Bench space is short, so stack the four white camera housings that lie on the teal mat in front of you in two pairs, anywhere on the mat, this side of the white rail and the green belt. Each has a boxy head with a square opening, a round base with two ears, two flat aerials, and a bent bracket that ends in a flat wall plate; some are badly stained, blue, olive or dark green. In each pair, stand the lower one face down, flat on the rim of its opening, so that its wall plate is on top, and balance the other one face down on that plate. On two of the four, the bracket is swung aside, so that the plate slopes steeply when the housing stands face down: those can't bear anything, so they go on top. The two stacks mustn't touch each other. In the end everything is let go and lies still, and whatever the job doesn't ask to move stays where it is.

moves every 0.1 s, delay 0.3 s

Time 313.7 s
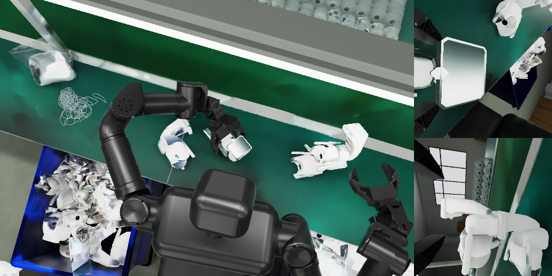C576 R636789303485532593402504482095e600793182 L531839319542564435423487438095e433758333

L451489523504473527500
L452490521504473527500
L452492522504473527500
L452493523504473527500
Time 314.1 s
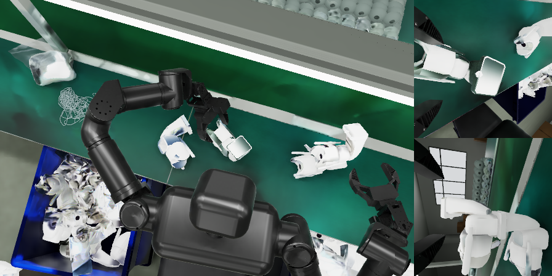C576 R636789303485532593402504482095e600793182 L517830333542573446441476423095e424747329

L452494523504473528500
L452494523504473528500e514485501
L458495522504476524500e516491504
L466496518503479520500
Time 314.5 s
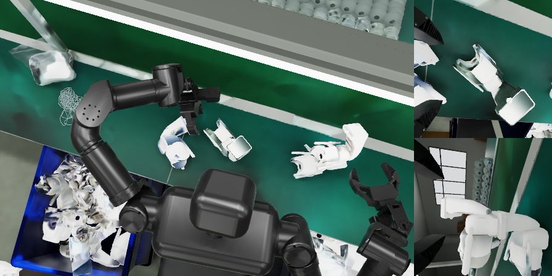C576 R636789303485532593402504482095e600793182 L495828343524591466495466406095e421732324

L476498513502485514500
L484498510501490509500
L492499504501495505500e509491500
L497500501e506492498
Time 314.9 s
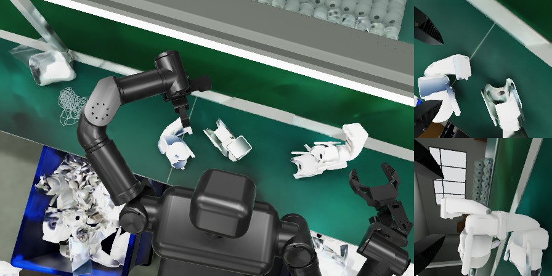C576 R636789303485532593402504482095e600793182 L479826351503597475536476410095e428728325

hold
hold
hold
hold
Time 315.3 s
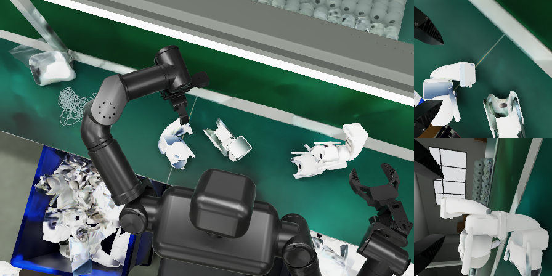C576 R636789303485532593402504482095e600793182 L476826353498597477543480412095e431726325

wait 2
L500509498
L500518496
L499529492
L498534490499499501500e505511506
L498533489e505510506
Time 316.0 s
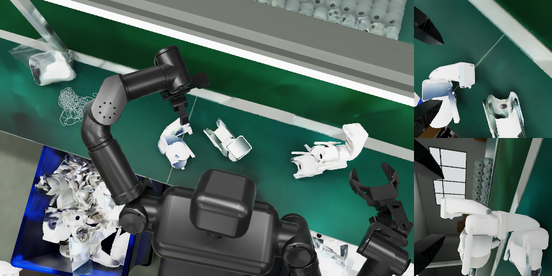C576 R636789303485532593402504482095e600793182 L476828353498597477543480412095e431726326

L496530491
L498522493
L498515494
L500507498
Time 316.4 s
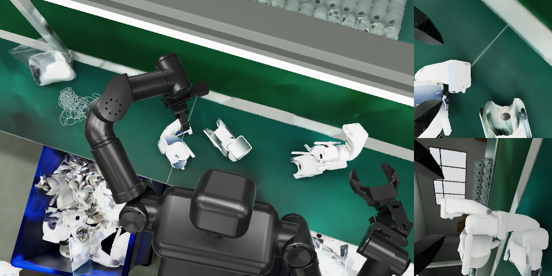C576 R636789303485532593402504482095e600793182 L476840350498597477544480412095e432730328

L499503499
hold
hold
L500500500500500500460
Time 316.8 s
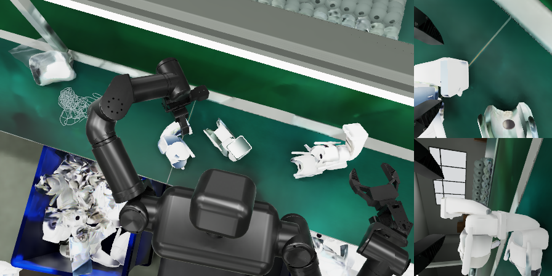C576 R636789303485532593402504482095e600793182 L475845348497597476544480412095e432733329

L500500500500500500460
L500500500500500500460
L500500500500500500460
L500500500500500500460
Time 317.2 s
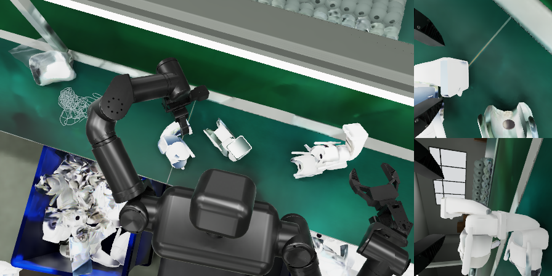C576 R636789303485532593402504482095e600793182 L475846348497597476544480412083e432733329

L500500500500500500460
L500500500500500500460
L500500500500500500460
L500493500
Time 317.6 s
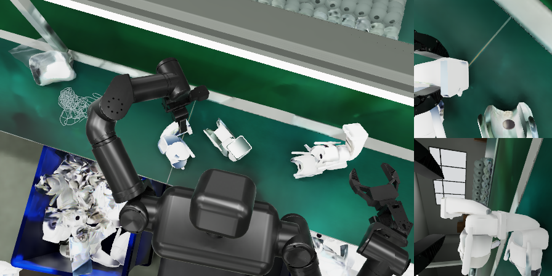C576 R636789303485532593402504482095e600793182 L475846348498597476544480412049e432733329

L500485500
L506469499500501494490
L512458498500502489490
L522449498500503479490
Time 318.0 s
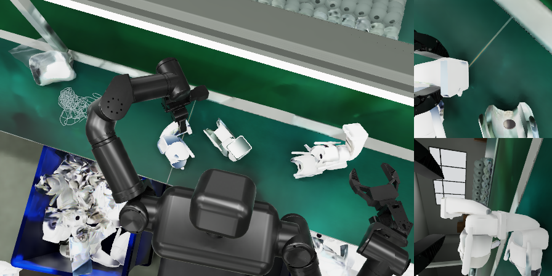C576 R636789303485532593402504482095e600793182 L475844348497597476544480412049e431733328

L530445495499505470490
L534446494499505465490
L536450493499505463490
L536456492499505462490
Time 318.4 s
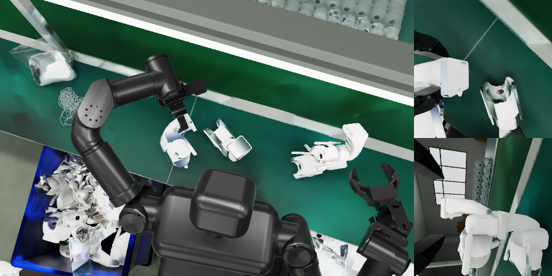C576 R636789303485532593402504482095e600793182 L481827346518595474535469412049e420729321

L536460492499505463490
L535465491498505463490
L534467491498506463490
L532473491498505464490
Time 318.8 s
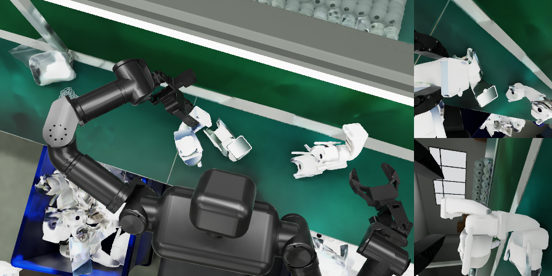C576 R636789303485532593402504482095e600793182 L496808344562572470508456410049e401737311

L532476492498505464490
L531482492497505465490
L530486493497505466490
L531490493497505466490
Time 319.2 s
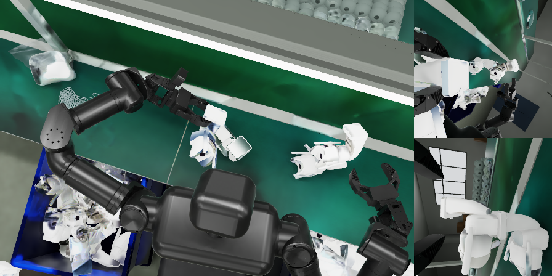C576 R636789303485532593402504482095e600793182 L509795341586536464480458411049e396747308

L532493493497505465490
L529500493497505469490
L525504494497504472490
L517507497498502481490
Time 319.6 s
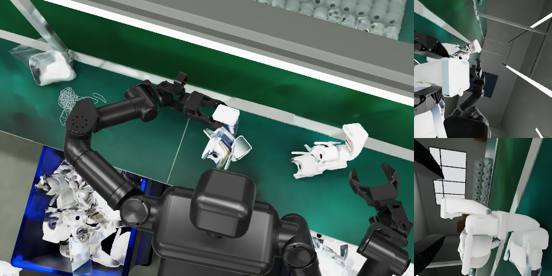C576 R636789303485532593402504482095e600793182 L522787338589489456455474415049e404760317

L512511499499501489490
L505506502500500495490
L502501501
L500498502
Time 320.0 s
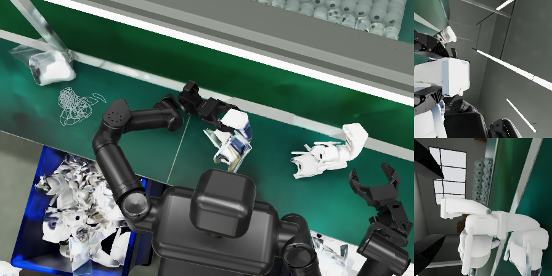C576 R636789303485532593402504482095e600793182 L532788335574454452442492419049e423780325

L500498501
L500498501
L500498501
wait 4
L500504500
L500509500
L500513501500500499490
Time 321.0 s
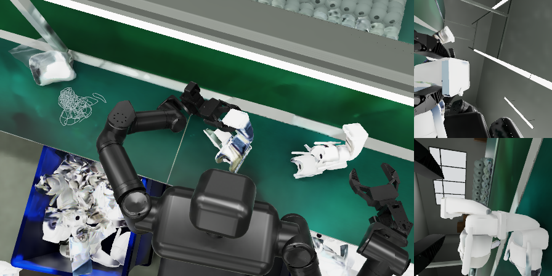C576 R636789303485532593402504482095e600793182 L532789336573452452442493419049e426783325

L500514501
L500513501
L500511500
L500507500
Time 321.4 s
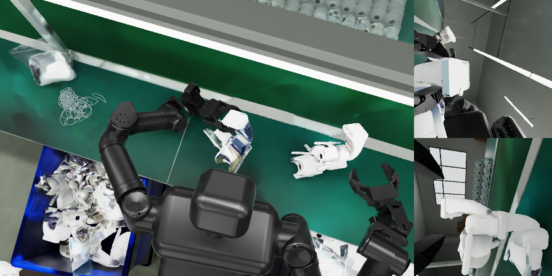C576 R636789303485532593402504482095e600793182 L532792336572451451442494419049e428785325

L500505500
L500503500
hold
hold
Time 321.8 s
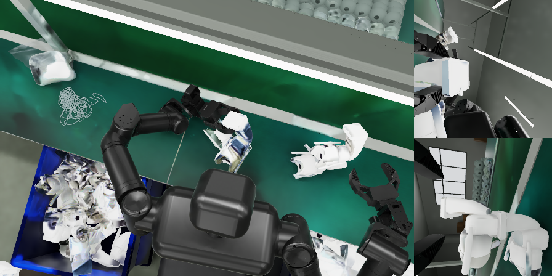C576 R636789303485532593402504482095e600793182 L532795336572451451442494419049e429787325

hold
L500500500499500499540
L500500500499500499540
L501501500500500500540
L500501500500500501525
